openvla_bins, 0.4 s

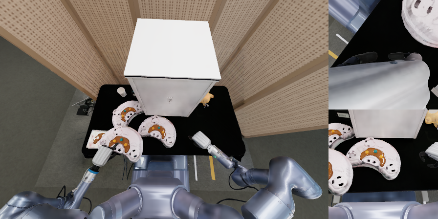R 213 238 727, -25 46 85, -62 -75 23, 21, tips 6 101 107, -7 123 137, -14 88 86, -30 82 72, -47 87 66. L -338 282 687, 32 11 94, 25 -97 3, 66, tips -14 98 126, -8 151 141, 8 84 88, 24 83 75, 41 91 65. Camera 901, 2 -37 -93

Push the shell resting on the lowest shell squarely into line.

128 128 128 128 128 129 52 128 128 128 128 128 128 128 128 128 128 128 128 128 128 128 128 128 128 128 128 128 62 128 128 128 128 128 128 128 128 128 128 128 128 128 128 128
